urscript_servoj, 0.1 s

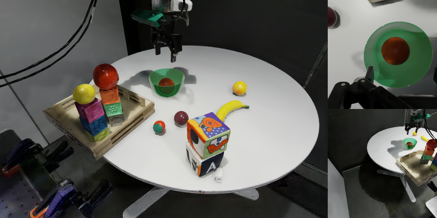R joints 0 42 -1 -82 0 122 10, 715 -16 170, -3 0 -100, 19 98 -1, 88. Camera 190 -448 487, 58 50 -65, 63 -77 -3
servoj([-0.0021, 0.7250, -0.0243, -1.4350, 0.0049, 2.1331, 0.1802])
rq_move(0)

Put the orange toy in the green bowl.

halt
